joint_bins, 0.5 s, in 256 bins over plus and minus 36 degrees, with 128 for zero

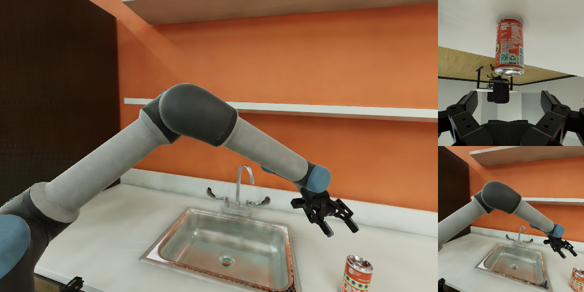R joints -229 -39 64 -100 -151 -73, 433 -616 152, -74 -48 -47, 54 -84 -1, 85. Camera -131 -408 459, 95 28 -17, 29 -95 5

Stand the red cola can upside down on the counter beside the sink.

done
